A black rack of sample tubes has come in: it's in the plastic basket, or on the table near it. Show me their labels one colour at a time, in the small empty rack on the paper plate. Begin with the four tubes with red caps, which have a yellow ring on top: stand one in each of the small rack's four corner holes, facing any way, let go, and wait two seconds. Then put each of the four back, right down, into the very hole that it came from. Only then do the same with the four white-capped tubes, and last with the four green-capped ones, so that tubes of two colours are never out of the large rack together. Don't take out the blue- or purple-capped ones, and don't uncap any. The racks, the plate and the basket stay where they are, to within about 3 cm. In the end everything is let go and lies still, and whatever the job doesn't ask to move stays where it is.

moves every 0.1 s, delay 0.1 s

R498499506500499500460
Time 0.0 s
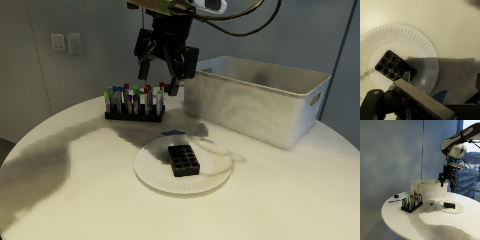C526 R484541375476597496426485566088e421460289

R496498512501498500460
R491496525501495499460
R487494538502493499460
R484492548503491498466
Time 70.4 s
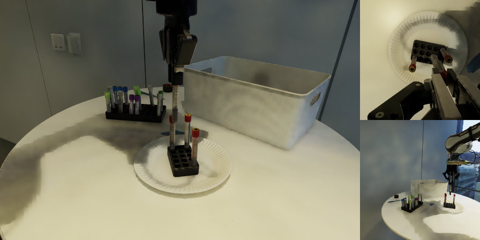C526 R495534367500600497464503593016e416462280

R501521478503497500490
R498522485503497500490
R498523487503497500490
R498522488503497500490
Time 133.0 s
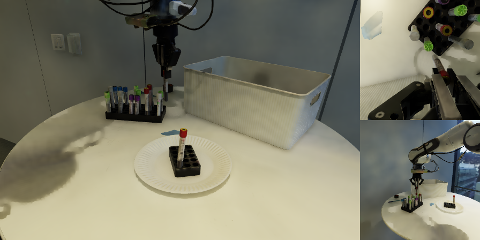C526 R486551441501600500446501584016e435469333

R493505505
R497503503
hold
hold
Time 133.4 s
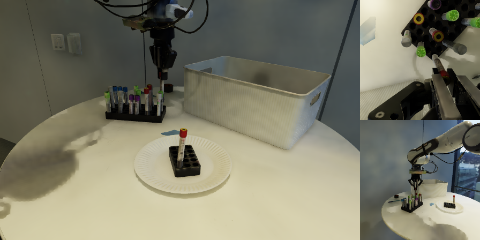C526 R484553443500600499447501585016e435470334

R501498500
R502498500
R502498500
R502498500
R501498500
R501498500
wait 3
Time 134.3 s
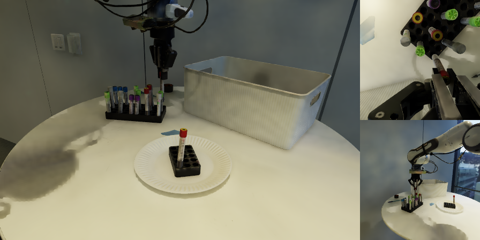C526 R484552443500600500447500585016e435470334

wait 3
R500503499
R500506499
R500508499
R500511499
R500513499
R500512500
R500510500
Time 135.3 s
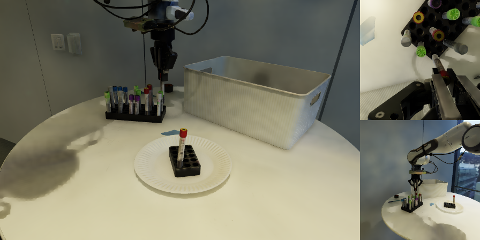C526 R484554443500600499447501585016e435470335

R500507500
R500505500
R500504500
R500504500
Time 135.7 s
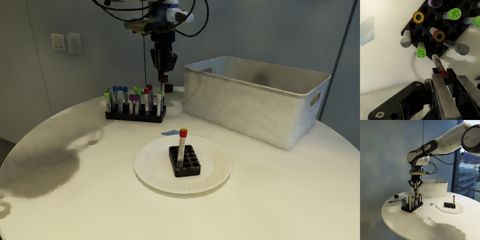C526 R484555443500600499447501585016e435470335

R500504499
R500503499
hold
R500502499
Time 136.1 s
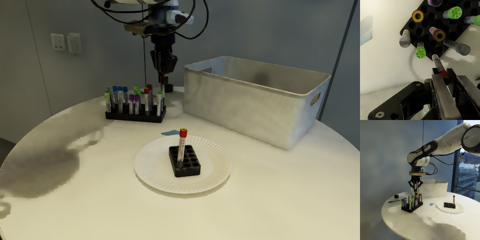C526 R484557443500600499447501585016e435470335

R499504499
R499505499
R499507499
R500508499
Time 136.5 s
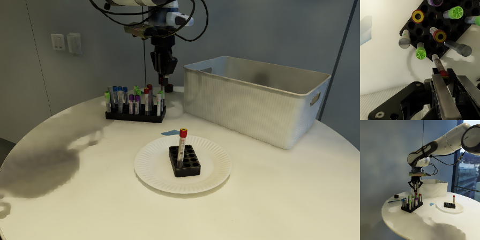C526 R484558443500600500447500585016e435470335

R500507499
R500506500
R500505500
R500503500
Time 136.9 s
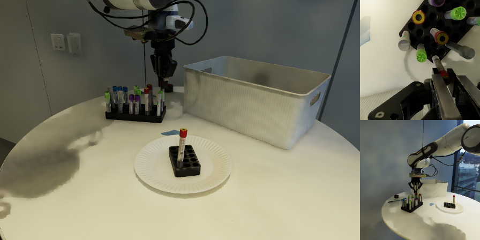C526 R484560443500600500447500585016e435470335

R500502500
hold
hold
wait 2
R500501501500500500515
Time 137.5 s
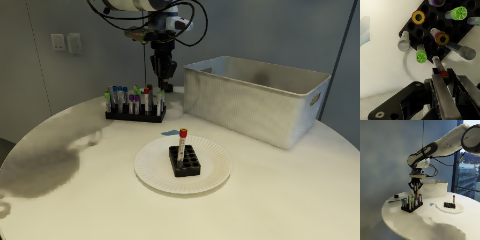C526 R484560443500600500447500585016e435470335

R500501501500500500515
R500501501500500500515
R500501501500500500507
hold
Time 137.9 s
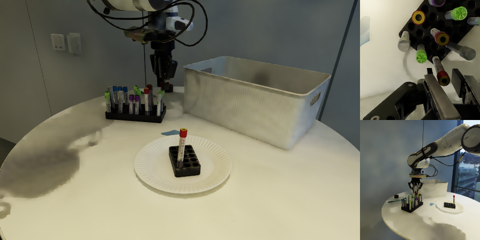C526 R484561442500600500447500585031e435470335

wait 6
R500493499499500501500
R499486498
R499478497
R499472496
R501469485
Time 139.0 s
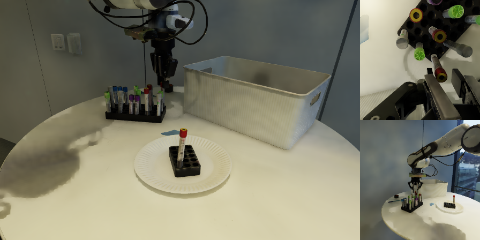C526 R484558444500600500447500585031e435470335

R502467474
R504471460497500501500
R505475450497500501500
R505481444
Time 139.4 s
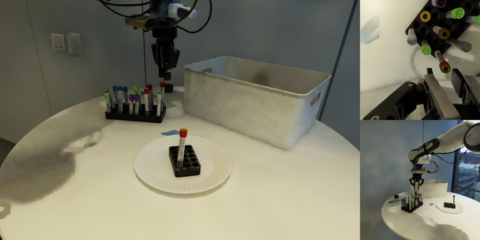C526 R486550438500600500448500585031e434468331

R505487439497499501500
R504490436497499501500
R504491435496499501500
R501492447496499500500
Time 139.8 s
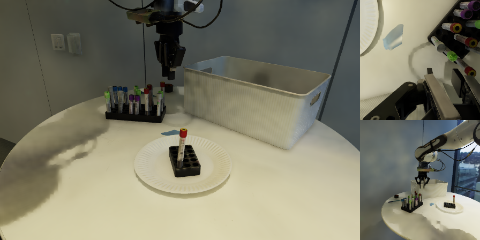C526 R490548425498600499448499585031e433464322

R501493448496499500500
R502495446496499500500
R505496441495499501500
R504496451496499500500
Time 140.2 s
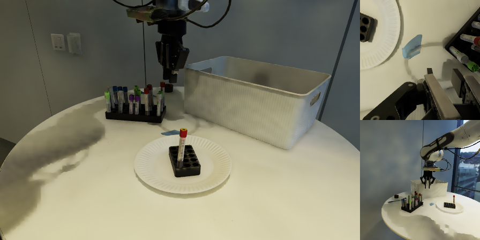C526 R491547415496600498447500585031e431462315

R505495449496499500500
R504495447495499500500
R505496442495499501500
R504496453496499500500
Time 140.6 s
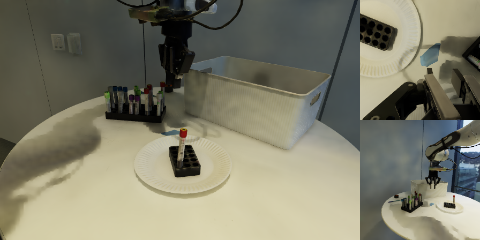C526 R493547402494600495447501585031e429461308

R504495451496499500500
R504495448495499500500
R505495442495499501500
R503495452496499500500
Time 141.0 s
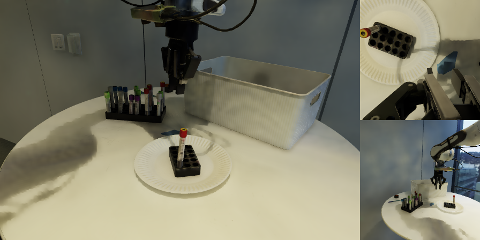C526 R496547390492599493447502585031e428460302

R504496451496499500500
R503497449496499499500
R504498445496499499500
R503497452497499499500
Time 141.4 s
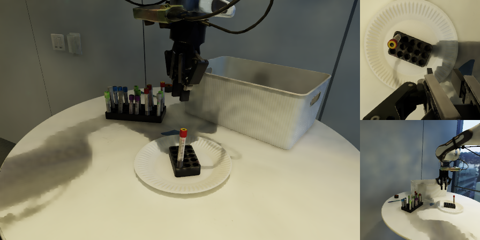C526 R498547381491599492447502585031e426460297

R502499455
R501500459
R501502462497499499500
R501502466
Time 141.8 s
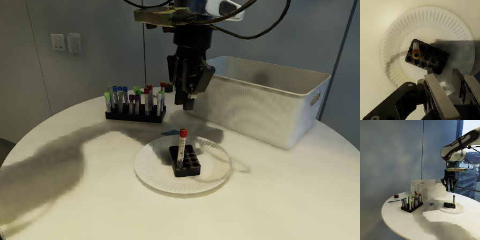C526 R499548369490599491447502585031e423460291

R501502471
R501503477
R500504482
R501506486498500497500
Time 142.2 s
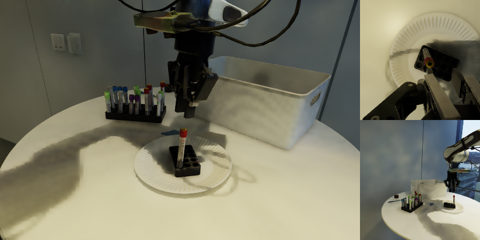C526 R499549365489599490447503585031e422460289

R502507488499500497500
R503507489499500497500
R503506489499500497500
R503503490499500497500
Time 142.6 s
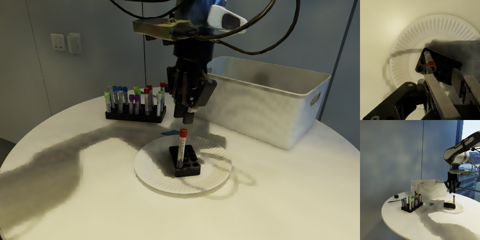C526 R499552364489599490447503585031e422460288

R503501491499499497500
R503499491499499497500
R504498491499499497500
R504497491499500497500
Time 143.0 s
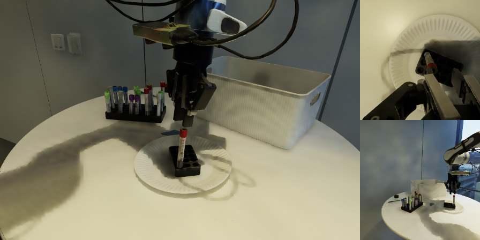C526 R499553364489599490447503584031e422460288

R504497491499500497500
R503497492
R501498495
R499499497
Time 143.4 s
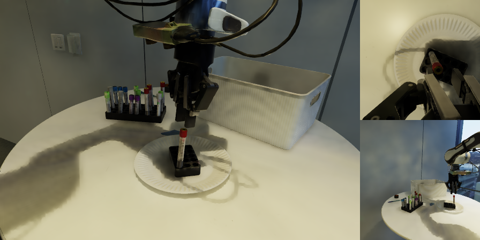C526 R500553362491599489446504584031e422460287

R499500499
hold
hold
hold
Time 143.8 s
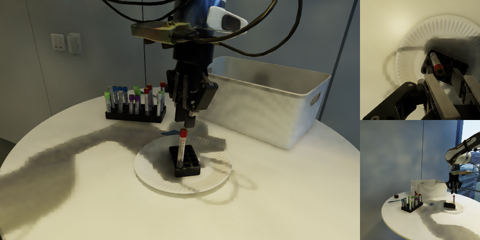C526 R499552361491599489446504584031e421461286

hold
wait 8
R500504500
R500509499
R499515498
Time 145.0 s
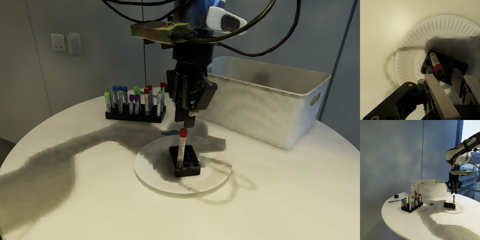C526 R499553361492599489447505584031e421461286

R499520497
R499521496
R499519497
R500513497
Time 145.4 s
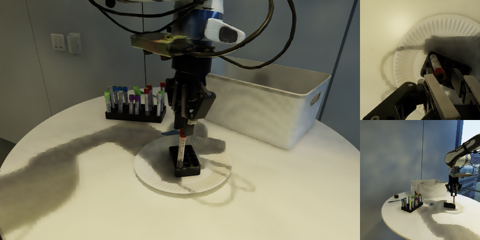C526 R499558361492599489447505584031e421460287

R500507498
R501503498
R501501498
R501501498
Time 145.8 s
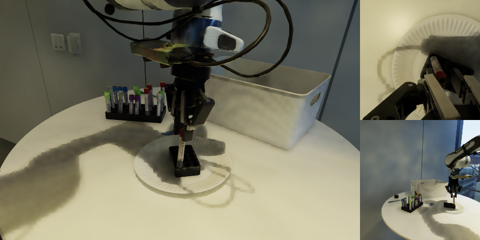C526 R499560361492599489447505584031e422460288

R501501498
R501501498500500500470
R500500499500500500470
R500500499500500500473
R500500500500500500483
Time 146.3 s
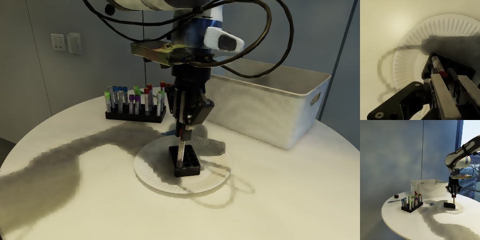C526 R499560361492599489447505584016e422460287

R500500500501500500485
R500500500501500500485
R500500500500500500485
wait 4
R497495499
R496491499499500501490
R496486499
R496482500
R497476501
R497471502
R493467509
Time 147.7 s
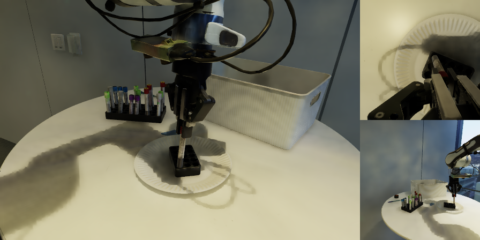C526 R499558360492599489447505585016e421460287

R488466516
R481468527
R475471536499500501490
R473476538
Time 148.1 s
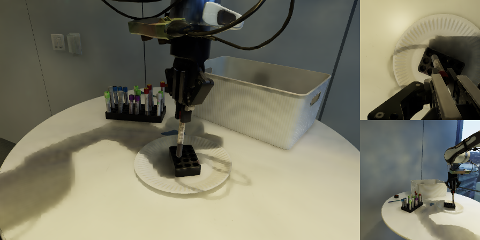C526 R497549366494599489446506584016e421460287

R471479541500501502490
R472482542
R472483544500501502490
R471485546500501502490
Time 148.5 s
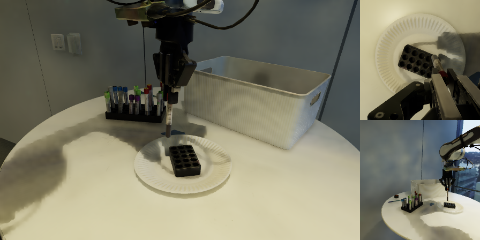C526 R490544377496600491447505584016e421460288

R470486547500501502490
R470486547500501502490
R471487548501501502490
R471488549
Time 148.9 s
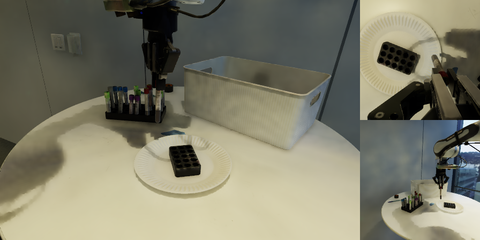C526 R483541389497600493447504585016e422460292

R471488549501501502490
R471489550501501501490
R471490550502501501490
R470491551
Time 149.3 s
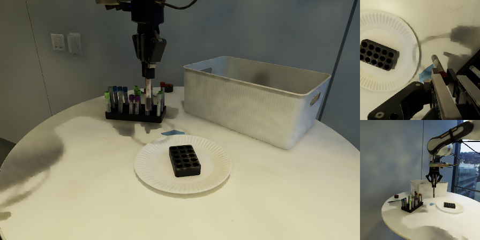C526 R477539399499600495447504585016e422460297

R471492552502501501490
R471493553
R471495553502501501490
R470497554
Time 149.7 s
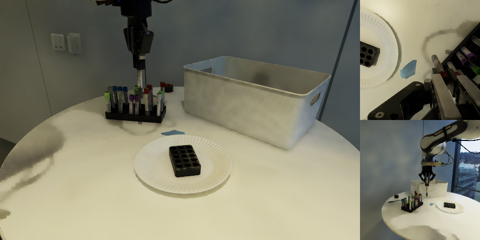C526 R469536412501600497448503585016e423460303

R470499554502500502490
R470500554
R471507553
R472512551501501503490
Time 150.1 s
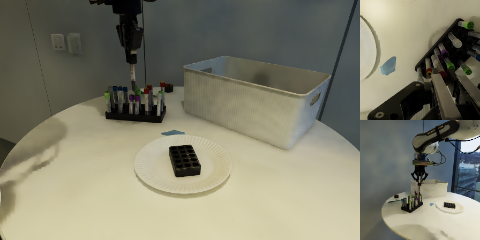C526 R461536426503600499447502585016e425461311

R477513541500501503490
R483520529500501503490
R489523518500501503490
R492524512500500503490
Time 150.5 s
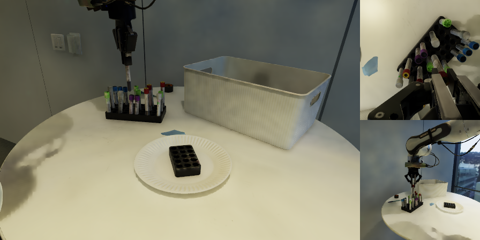C526 R458541435503600500448501585016e426462318

R492523508500500503490
R491520505499500503490
R491518503499500503490
R491515503500500503490
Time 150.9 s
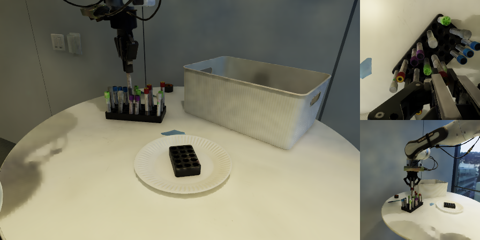C526 R458547436503600500448502585016e426463320

R492514503
R492513503
R492513503
R492513503
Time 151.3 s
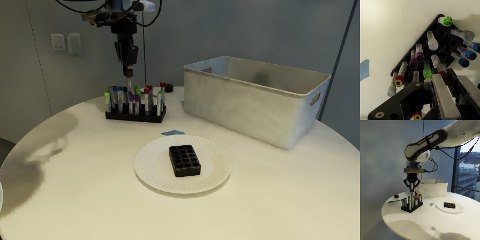C526 R458550436503600500448501585016e426463321

R492510503
R492507503
R492505503
R492504503
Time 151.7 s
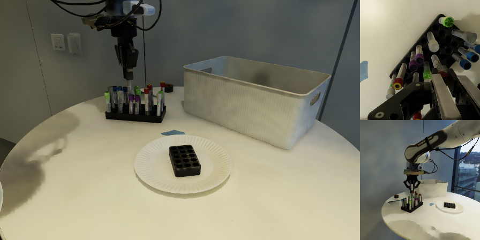C526 R458551436502600500448501585016e427463321

R493503503
R494503502
R497501502
hold
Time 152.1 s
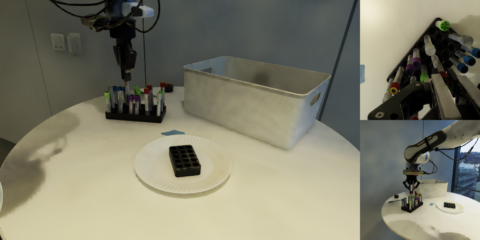C526 R455553437500600500448500585016e427463322

hold
R502499500
R502499500
hold
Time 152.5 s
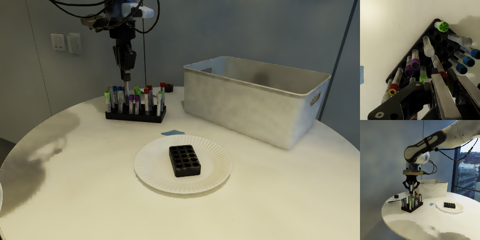C526 R456553437500600500448500586016e427464322

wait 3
R500502501
R500505500
R499507500
R499509500
R499511499
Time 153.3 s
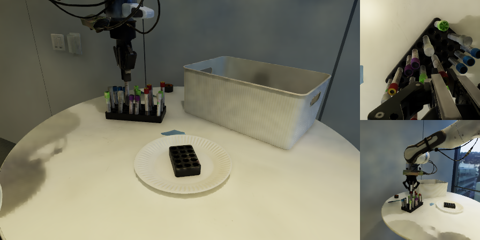C526 R456553437500600500448500585016e427464322

R500511498
R500509497
R500507497
R500505497
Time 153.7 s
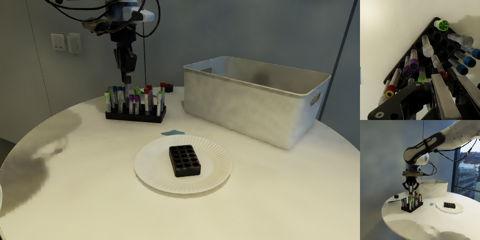C526 R456555437500600500448500585016e427464323

R499504497
R499503496
R499503496
R499503496
R500502497
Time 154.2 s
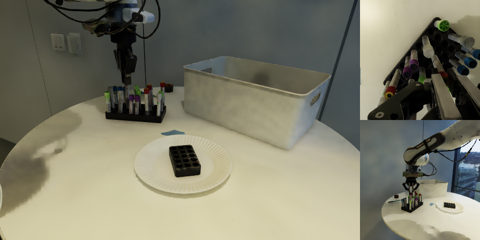C526 R456556437500600500448500585016e427464323

R500503498
R500504498
R500505498
R500506498
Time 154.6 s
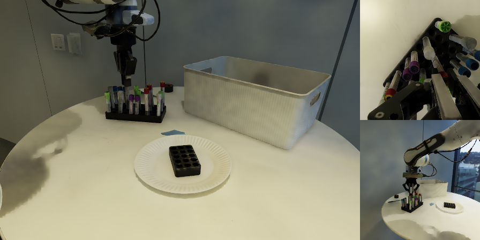C526 R455557437500600500448500585016e427464323

R500507499
R500507499
R500506499
R500506499
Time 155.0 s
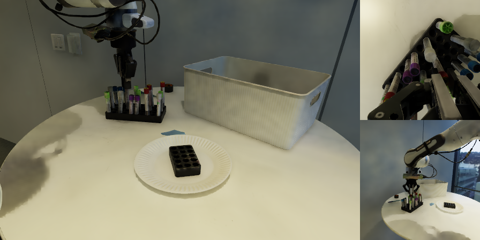C526 R455559437500600500448500585016e427464323

R500504500
R500503500
hold
hold
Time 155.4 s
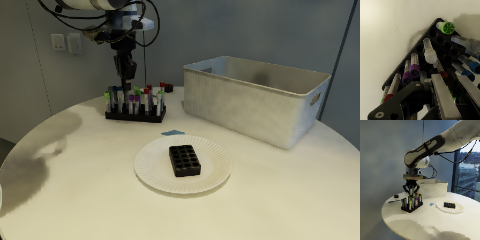C526 R455560437500600500448500585016e427464323

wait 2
R501501500499500500515
R501501500499500500515
R501501500499500500515
R501500500499500500506
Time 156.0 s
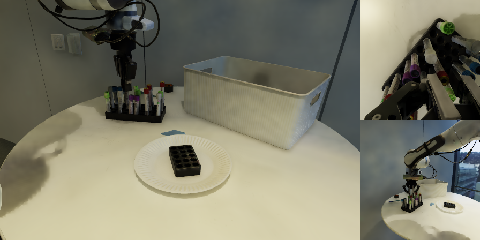C526 R455561436500600500448500585028e427464323

hold
hold
hold
hold
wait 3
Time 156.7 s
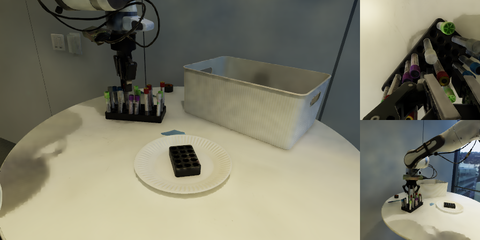C526 R455561436500600500448500585031e427464323

R500493499
R500487497498500500500
R500480497
R500475498
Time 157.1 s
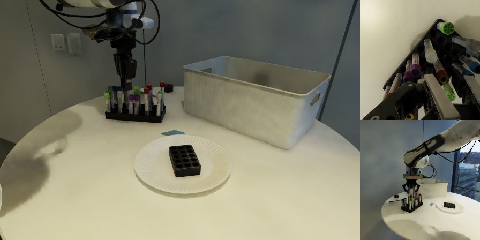C526 R455558436499600498448501585031e427464323

R507472496500498500500
R514470493500495500500
R527477487499489501500
R538485483498484501500
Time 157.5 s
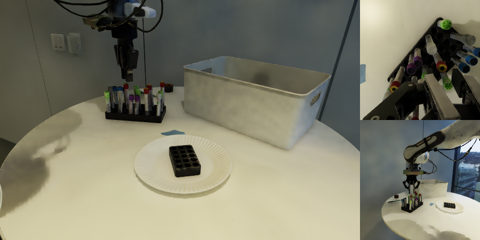C526 R458551436499600497445502583031e428464323

R535492484498485501500
R536500484497483502500
R535505486496482503500
R531507490496483503500
